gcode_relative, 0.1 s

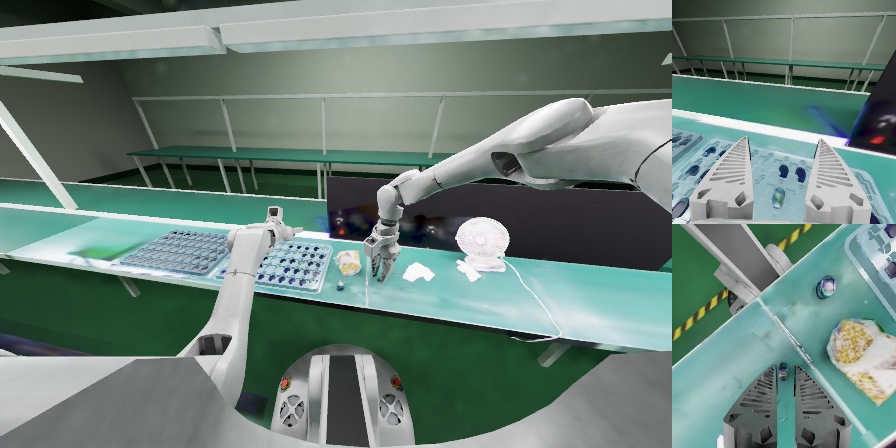R 314 -150 18, 0 1 -100, 77 64 1, 32. L 513 237 111, 89 0 -46, 1 -100 1, 119. Base. Camera -237 25 570, 87 -1 -50, -1 -100 0

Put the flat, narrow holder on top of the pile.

T1 G91 G1 X0.1 Y-1.4 Z-0.5 A-0.2 B0.0 C0.0 S31.5
